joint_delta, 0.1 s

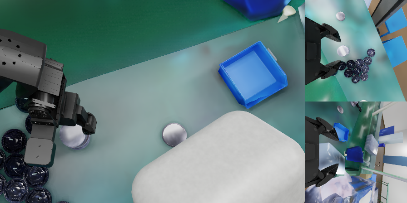R joints 33 -7 -61 -139 -1 42 78, 259 -455 216, 75 28 -60, 37 -93 1, 92. L joints -104 44 -127 -106 -22 -51 -56, 292 201 120, -21 9 -97, 42 91 0, 75. Camera 143 50 1091, 15 -5 -99, -32 -95 0

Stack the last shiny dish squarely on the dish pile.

L499500500496502501498501
